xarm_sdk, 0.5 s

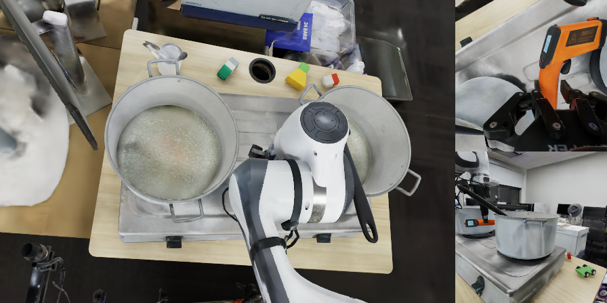R 454 -92 235, -1 -14 -99, 46 88 -13, 38. Camera 306 200 983, 24 -24 -94, -5 -97 23
arm.set_servo_cartesian([454.4, -92.5, 234.8, -172.6, 3.1, 153.0])
arm.set_gripper_position(372)

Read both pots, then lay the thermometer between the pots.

arm.set_servo_cartesian([465.4, -98.0, 169.3, -179.3, 0.3, 147.8])
arm.set_gripper_position(0)
